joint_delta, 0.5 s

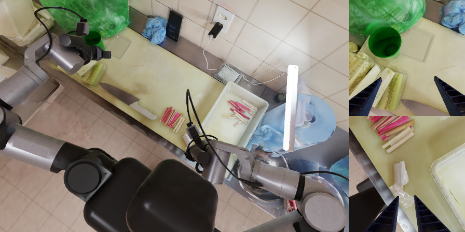R joints 66 -165 -87 -134 -85 55 -41, 262 -13 77, 16 29 -94, 87 -50 -1, 31. L joints 73 94 75 -108 85 55 51, 359 571 164, 51 27 -82, 47 -88 0, 102. Camera 134 15 962, 21 14 -97, 55 -83 0

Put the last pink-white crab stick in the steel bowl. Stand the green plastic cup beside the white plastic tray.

R491442492534504506529501 L500537471627571467609501
